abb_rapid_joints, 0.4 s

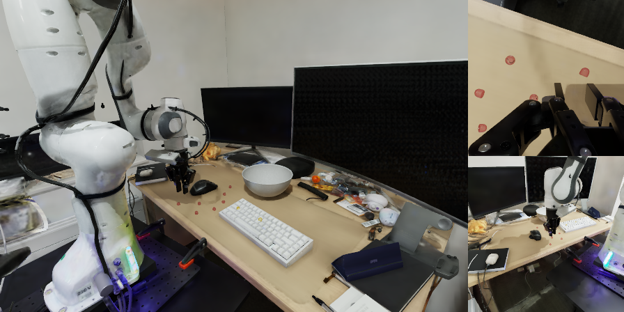R joints 5 -4 12 -165 -1 159 12, 332 97 74, -2 -2 -100, -9 100 -1, 31. Camera -217 -560 503, 76 56 -34, 58 -81 -4
MoveAbsJ [4.9,-4.1,12.0,-164.7,-1.4,159.3,11.6], vmax, fine, tool0;
g_MoveTo 30.6;

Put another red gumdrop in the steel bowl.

MoveAbsJ [6.1,1.1,13.7,-165.3,-5.9,166.4,19.5], vmax, fine, tool0;
g_MoveTo 30.8;
